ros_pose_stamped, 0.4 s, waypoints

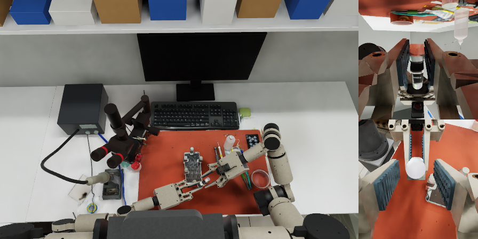R 255 -153 149, -25 69 -68, 94 34 0, 36. L 243 -119 112, 33 -91 -24, 94 34 0, 16. Camera 7 -23 1190, 45 -2 -89, -3 -100 1
right_pose: {position: {x: 0.2553, y: -0.1528, z: 0.1490}, orientation: {x: -0.525, y: -0.751, z: -0.230, w: 0.328}}
right_gripper: {position: 0.0361}
left_pose: {position: {x: 0.2428, y: -0.1190, z: 0.1116}, orientation: {x: 0.450, y: 0.645, z: -0.355, w: 0.506}}
left_gripper: {position: 0.0159}

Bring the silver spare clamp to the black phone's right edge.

right_pose: {position: {x: 0.2553, y: -0.1528, z: 0.1489}, orientation: {x: -0.526, y: -0.750, z: -0.230, w: 0.328}}
right_gripper: {position: 0.0138}
left_pose: {position: {x: 0.2428, y: -0.1189, z: 0.1116}, orientation: {x: 0.450, y: 0.645, z: -0.355, w: 0.506}}
left_gripper: {position: 0.0000}
